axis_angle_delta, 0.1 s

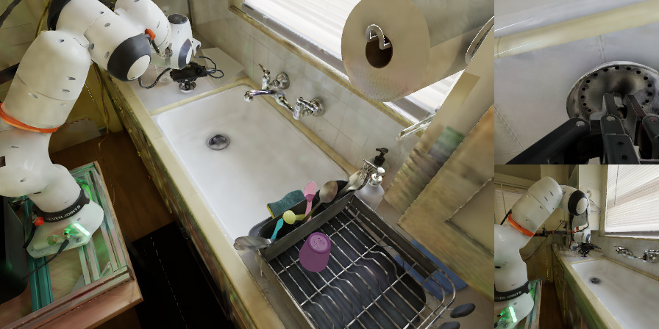R 551 424 212, 7 31 -95, -97 23 0, 13. Camera 226 -662 934, 33 56 -76, 86 -51 0

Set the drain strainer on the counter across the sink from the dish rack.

position: -0.4 -0.2 -0.1; rotation: -0.63 0.77 -0.12 0.7; gripper: 0.0
